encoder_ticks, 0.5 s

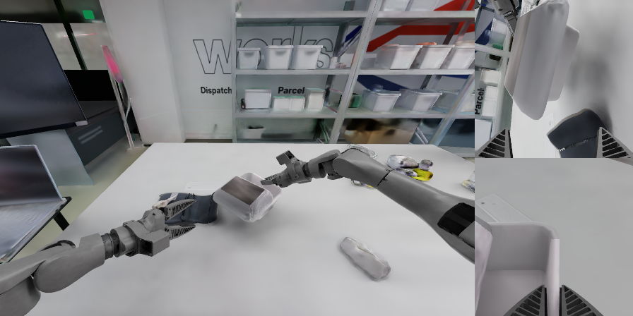R joints -31 -49 -44 -94 47 -44 20, 537 -104 128, 54 54 -64, 71 -71 0, 12. L joints 118 54 -20 -124 29 -18 -14, 313 190 156, 73 -57 -38, -44 4 -90, 84. Base. Camera -118 25 639, 86 0 -50, 0 -100 0
1701,1490,1550,975,2584,1553,2273,12,3386,2666,1825,639,2375,1846,1885,84,0,0,2048

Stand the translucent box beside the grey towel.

1665,1524,1547,1033,2529,1608,2294,0,3374,2679,1852,644,2452,1814,1935,86,0,0,2048
